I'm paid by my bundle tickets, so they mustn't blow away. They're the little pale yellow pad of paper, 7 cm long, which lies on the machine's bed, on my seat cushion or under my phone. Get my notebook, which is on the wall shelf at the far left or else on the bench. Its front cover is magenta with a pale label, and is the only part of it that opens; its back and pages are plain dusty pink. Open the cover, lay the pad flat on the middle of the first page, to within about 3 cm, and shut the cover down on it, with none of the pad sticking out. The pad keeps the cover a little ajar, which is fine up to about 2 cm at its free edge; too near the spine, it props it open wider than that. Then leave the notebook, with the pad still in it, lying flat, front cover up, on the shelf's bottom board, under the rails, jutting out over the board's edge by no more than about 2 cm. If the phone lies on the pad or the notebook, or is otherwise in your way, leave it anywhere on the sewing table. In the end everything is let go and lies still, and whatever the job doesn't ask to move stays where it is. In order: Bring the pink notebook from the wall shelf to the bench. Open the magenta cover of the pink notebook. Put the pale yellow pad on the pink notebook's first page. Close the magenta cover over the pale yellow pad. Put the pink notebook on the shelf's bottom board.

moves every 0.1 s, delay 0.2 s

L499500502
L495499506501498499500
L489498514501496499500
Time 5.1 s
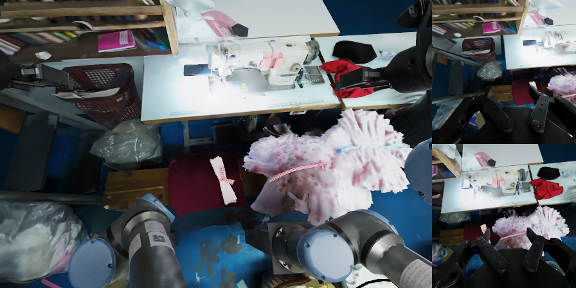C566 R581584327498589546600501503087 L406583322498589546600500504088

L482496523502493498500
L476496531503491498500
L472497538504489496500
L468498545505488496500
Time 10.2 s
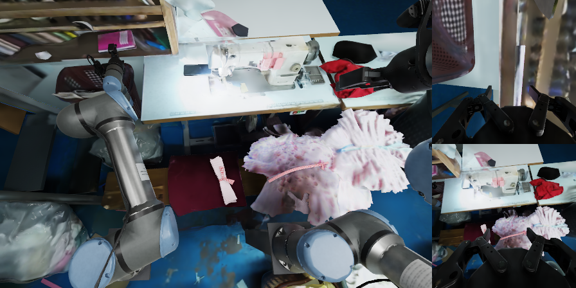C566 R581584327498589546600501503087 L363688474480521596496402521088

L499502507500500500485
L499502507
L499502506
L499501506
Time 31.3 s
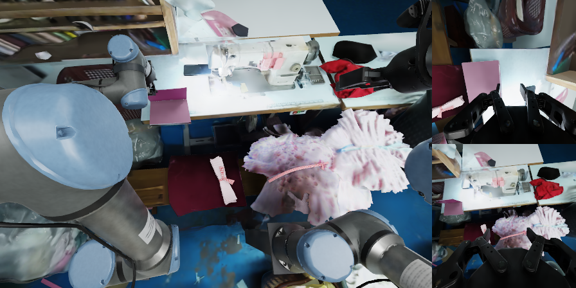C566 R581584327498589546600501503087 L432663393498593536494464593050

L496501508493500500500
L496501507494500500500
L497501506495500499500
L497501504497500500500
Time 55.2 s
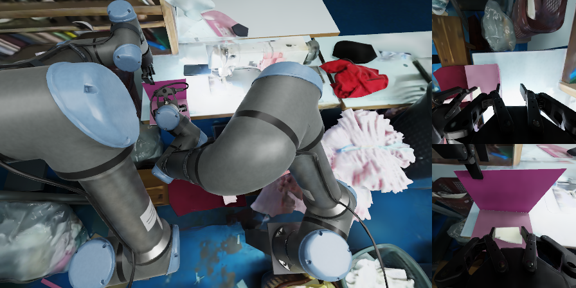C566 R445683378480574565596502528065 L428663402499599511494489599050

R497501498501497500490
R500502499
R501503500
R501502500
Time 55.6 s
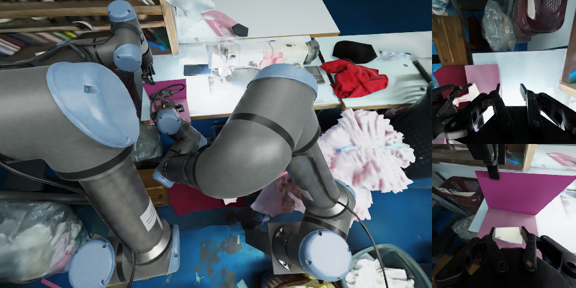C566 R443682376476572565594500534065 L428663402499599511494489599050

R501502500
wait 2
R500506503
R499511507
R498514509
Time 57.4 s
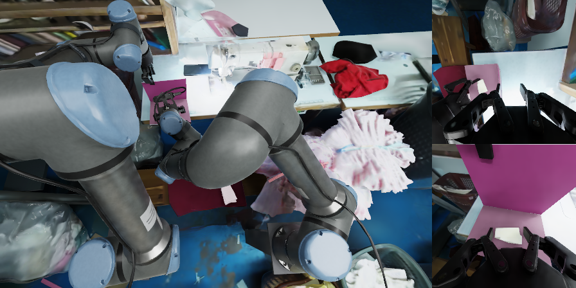C566 R443692381476572565594500534087 L428663402499599511494489599050

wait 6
R500494498
R501488496
R501483494
R501482494
R500484495
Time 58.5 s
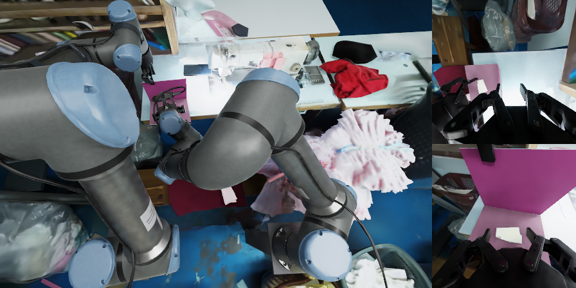C566 R443690380477572565594500534087 L428663402499599511494489599050

R500490497
R500495499
R500498500
R501498500
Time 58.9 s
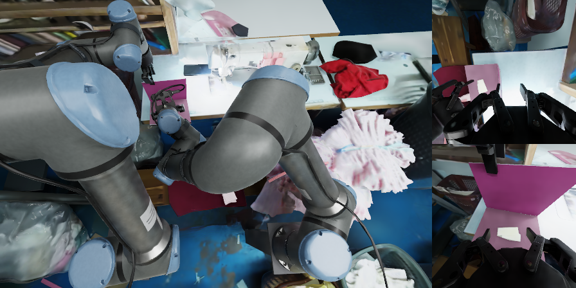C566 R443686379477572565594500534087 L428663402499599511494489599050

R500498500
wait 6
R509497501
R531491501500502500500
R564483500500503500500
R594476497500505500500
R614473491500506500500
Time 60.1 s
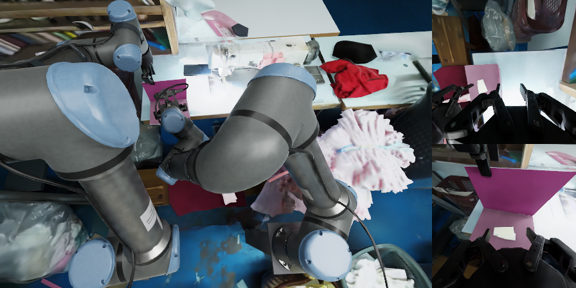C566 R452683379478572566595500532087 L428663402499599511494489599050

R622473482500507500500
R620476474500506500500
R608481470500505500500
R586487471499504500500
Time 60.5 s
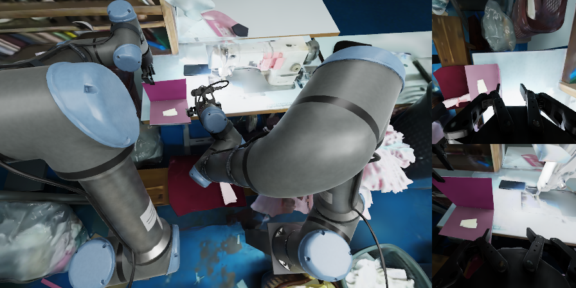C566 R494673374483572567597500525087 L428663402499599511494489599050

R555492479499503500500
R525497490
R507500497
hold
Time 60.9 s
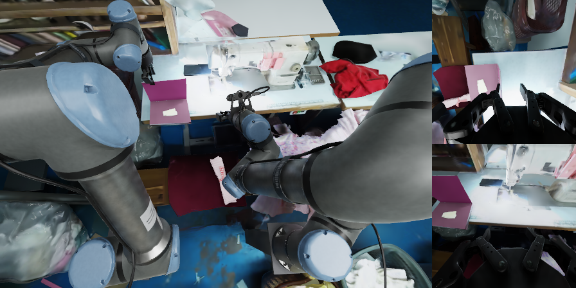C566 R517669366485572568598501521087 L428663402499599511494489599050

R501502499
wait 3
L501501494
L502501488
L502501483
L501500484500501500500
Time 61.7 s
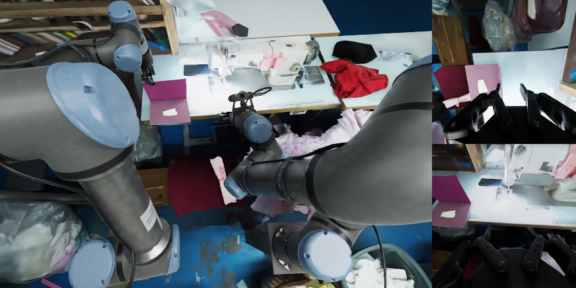C566 R518669365485572568598500521087 L428664400499599510494490599050

L501501484
L501501484
L501501484501501500500
L500501485
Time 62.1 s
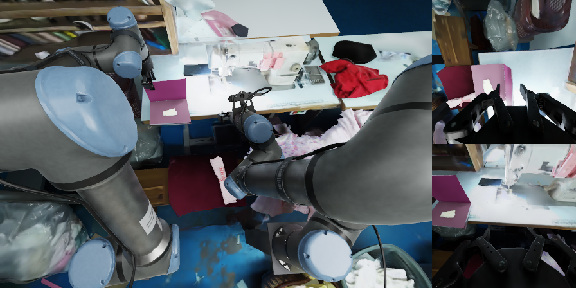C566 R518669365485572568598500521087 L429665394499599510495490599050

L501501485503501500500
L503501486505500500500
L504502485507501500500
L504502485507500500500
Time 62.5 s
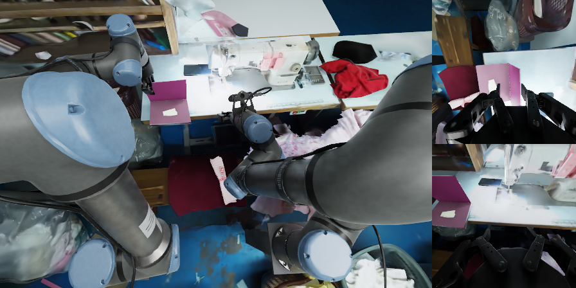C566 R518669365485572568598500521087 L430666389499599513496487599050

L503503485506500500500
L503503485506500500500
L502502489505500500500
L504502489506500500500
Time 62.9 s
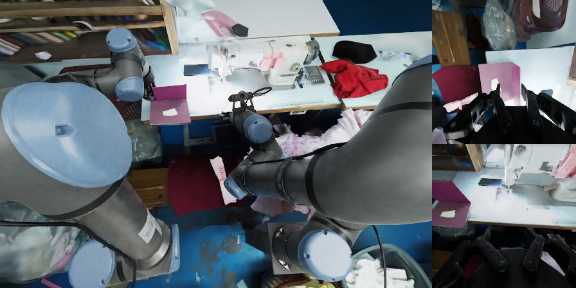C566 R518670365485572568598500521087 L431667384499598521496479598050

L505504490507500500500
L507506488509500500500
L507506488509500501500
L507506488509500501500
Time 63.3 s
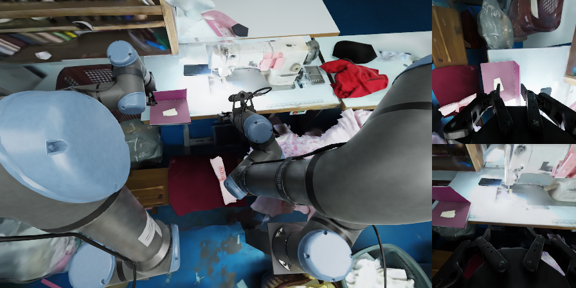C566 R518670365485572568598500521087 L433669379499596529496471596050

L505504491506500500500
L505505492507500500500
L506506492508500500500
L507509489510500501500
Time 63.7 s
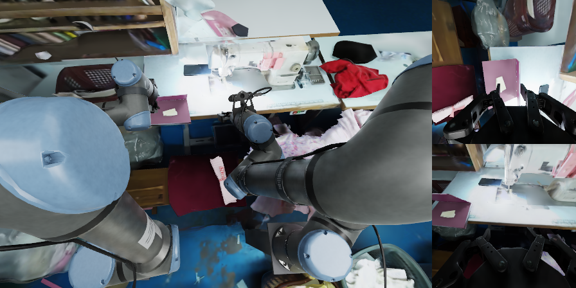C566 R518670365485572568598500521087 L435671376499593537496463593050

L508510489510500500500
L506509491508500500500
L506510492508500500500
L506510493509500500500
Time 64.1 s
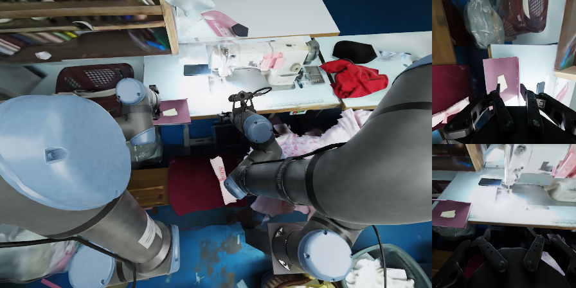C566 R518670365485572568598500521087 L437674372498587549497451587050

L508513491510500500500
L507512491510500500500
L505510493507500500500
L505510494508500500500
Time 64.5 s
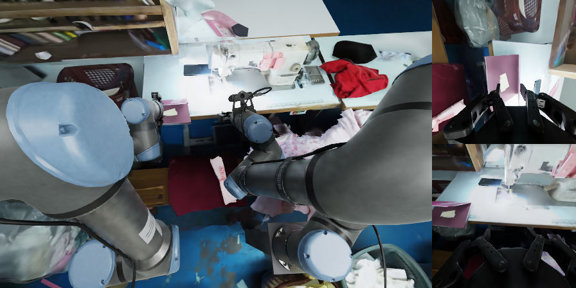C566 R518670365485572568598500521087 L440678370498581558497441581050

L506511495509500500500
L507514493510500501500
L507514493510500501500
L504510495507500500500
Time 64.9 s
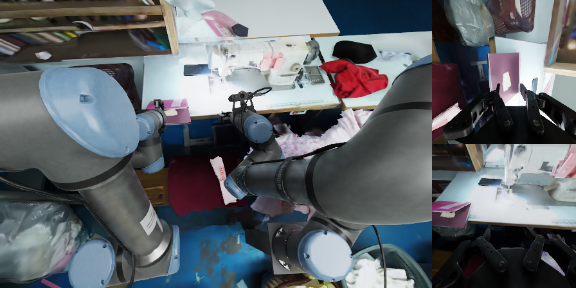C566 R518670365485572568598500521087 L441681368497574567497433574050

L504511495507500500500
L504511496508500500500
L506515494510500501500
L506514494510500500500
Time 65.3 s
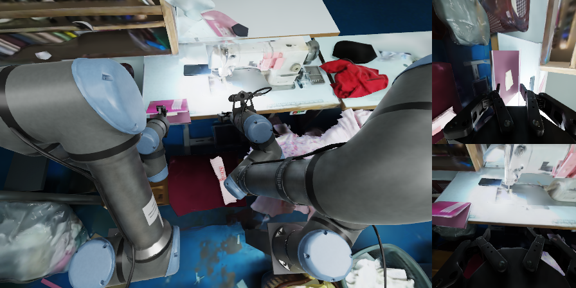C566 R518670365485572568598500521087 L443685366497567574498425567050

L505511495508500500500
L502512497509500500500
L501513499511500500500
L500517499514500500500
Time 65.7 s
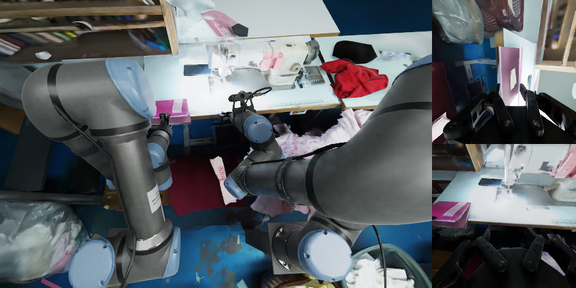C566 R518670365485572568598500521087 L445689364497558582498418558050

L500513499510500500500
L500510500513500501500
L500507503517500501500
L500505507522500501500
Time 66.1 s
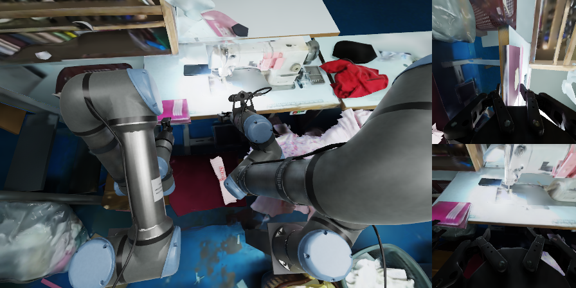C566 R518670365485572568598500521087 L445694364497545589498411545050

L499501511521500500500
L499498509514500500500
L499498508513500500500
L499498508513500501500
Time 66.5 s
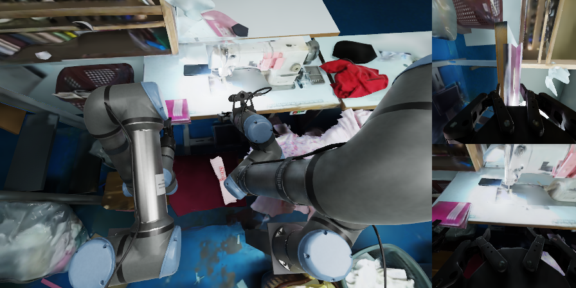C566 R518670365485572568598500521087 L445695367496521598499402521050

L499498509514500501500
L500499505507500500500
hold
L500500500500500500460
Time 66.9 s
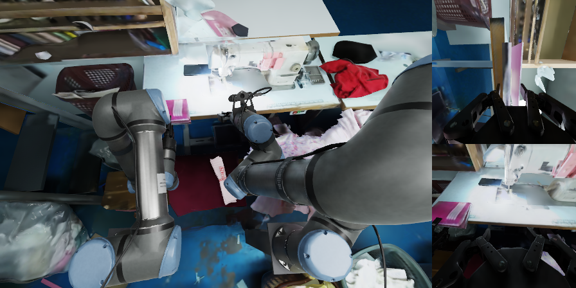C566 R518670365485572568598500521087 L444694370496507600500400507050

L500500500500500500460
L500499500500500500460
L500500500500500500466
L500500500500500500475
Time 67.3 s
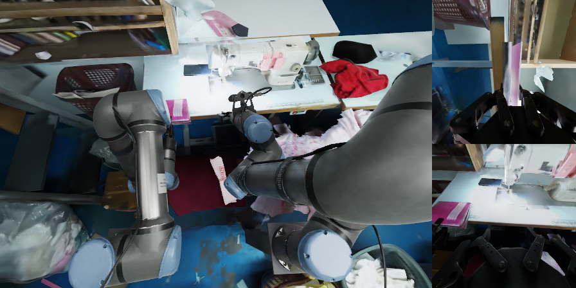C566 R518670365485572568598500521087 L445694370496507600500400507025

L500500500500500500475
L500500500500500500475
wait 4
L500494500
L500488500
L500483500
L500482500
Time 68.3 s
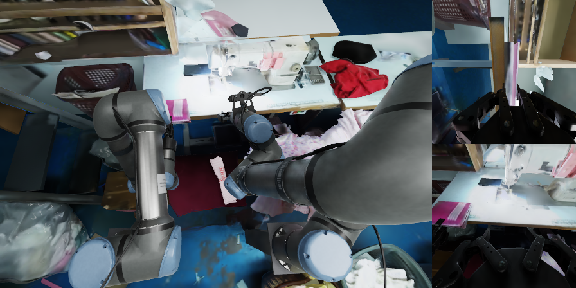C566 R518670365485572568598500521087 L445693370496507600500400507024

L500482500
L500484500
L500491500
L500496500
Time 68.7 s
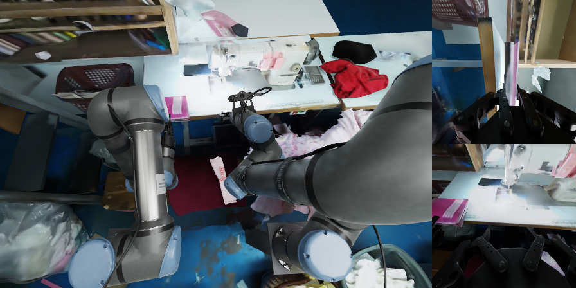C566 R518670365485572568598500521087 L445687370496507600500400507024

L500499501
hold
L491495510
L466481532
L431461557
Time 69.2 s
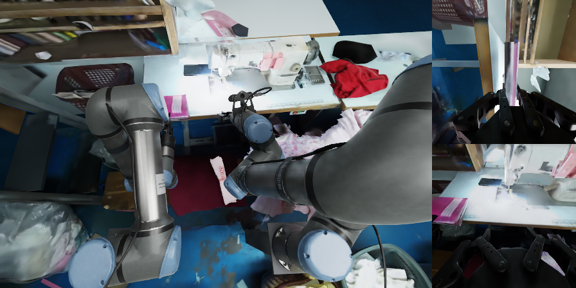C566 R518670365485572568598500521087 L444686370496507600500400507024

L398441568500499500490
L383431559
L388432540
L421450520501499501490
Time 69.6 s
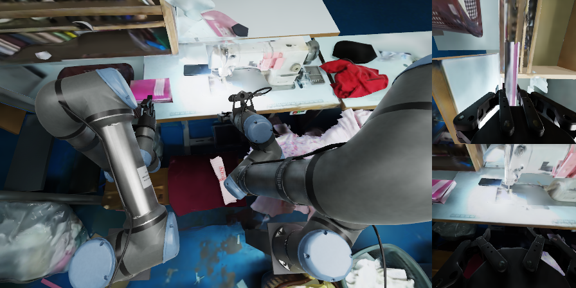C566 R518670365485572568598500521087 L413669391496508600499400508024

L462475507
L491493501
hold
hold
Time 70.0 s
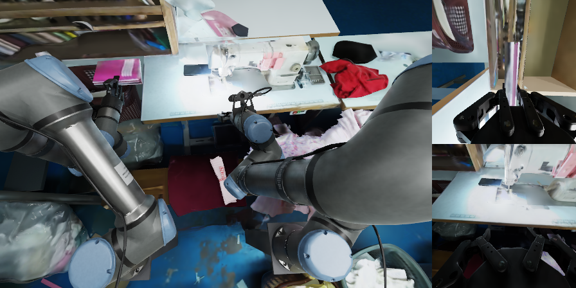C566 R518670365485572568598500521087 L393656396495507600500400507024

hold
L498501503
L493504511
L486509523
L479515536
L474519546
L470522554
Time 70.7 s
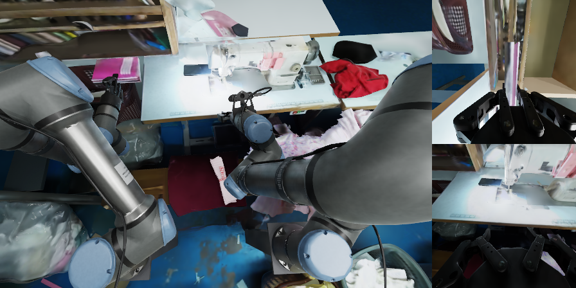C566 R518670365485572568598500521087 L389658403495507600500400507024

L468523560
L468523564
L468522565
L469520564
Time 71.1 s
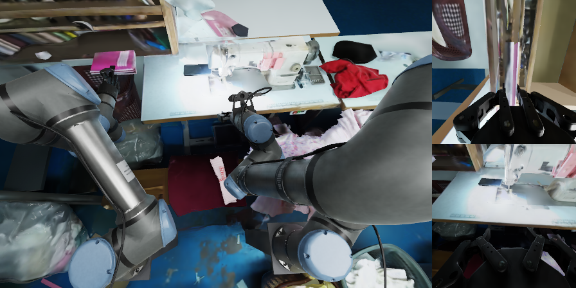C566 R518670365485572568598500521087 L378665424495507600500400507024

L471518562
L474515558
L478513552
L481510546
